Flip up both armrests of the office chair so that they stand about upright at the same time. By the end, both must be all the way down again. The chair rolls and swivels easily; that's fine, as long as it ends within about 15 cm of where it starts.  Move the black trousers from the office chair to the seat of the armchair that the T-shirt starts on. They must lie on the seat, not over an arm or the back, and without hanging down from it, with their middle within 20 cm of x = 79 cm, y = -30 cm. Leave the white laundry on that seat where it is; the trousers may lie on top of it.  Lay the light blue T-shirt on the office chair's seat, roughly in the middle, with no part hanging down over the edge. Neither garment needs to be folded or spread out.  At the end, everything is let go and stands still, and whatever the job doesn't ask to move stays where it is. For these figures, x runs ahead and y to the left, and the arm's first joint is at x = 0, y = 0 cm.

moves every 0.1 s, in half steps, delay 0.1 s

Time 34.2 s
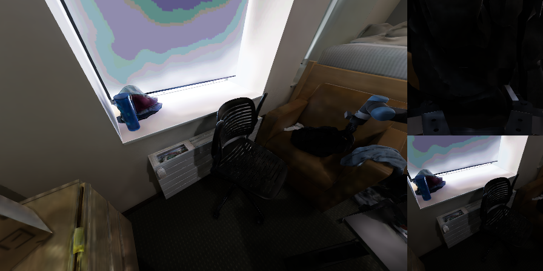C540 R777657439500600500563500577050

hold
R504512499
R506524497
R508532497
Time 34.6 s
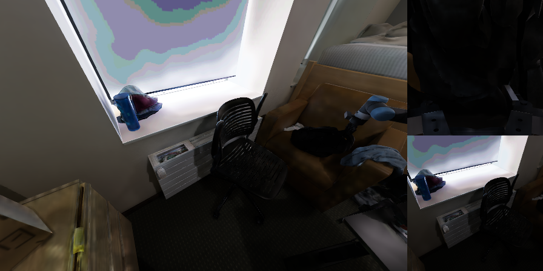C540 R777658439500600500563501577050

R508530497
R504518497
R502508498
hold
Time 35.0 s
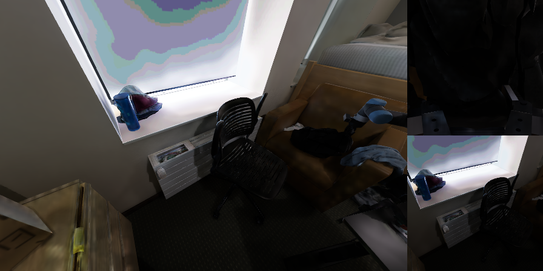C540 R778662439500600500563500577049

hold
hold
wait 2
R498502500500500500536
R498502500500500500536
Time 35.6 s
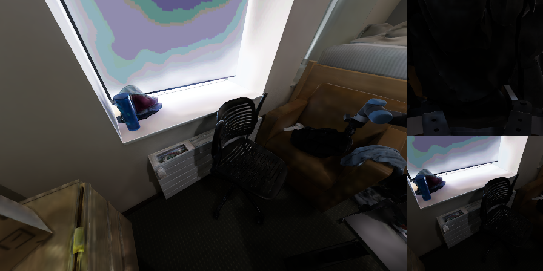C540 R778662439500600500563500577049

R498500500500500500536
R498500500500500500528
R500500500500500500516
hold
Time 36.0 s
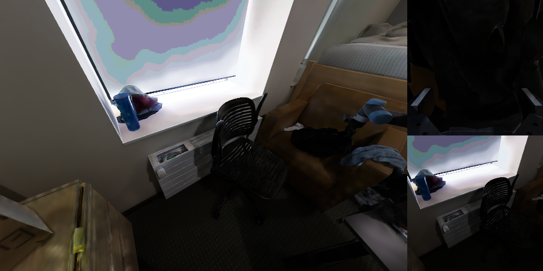C540 R778662439500600500563501577082

hold
hold
hold
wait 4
R500472500
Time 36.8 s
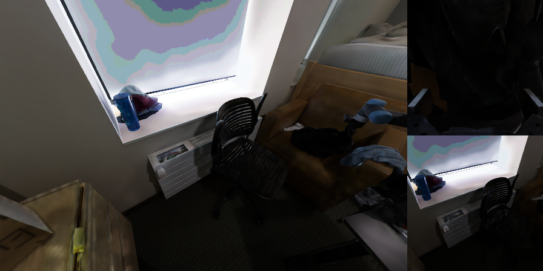C540 R778662439500600500563501577084

R500448500
R500406500
R500384502
R500366500
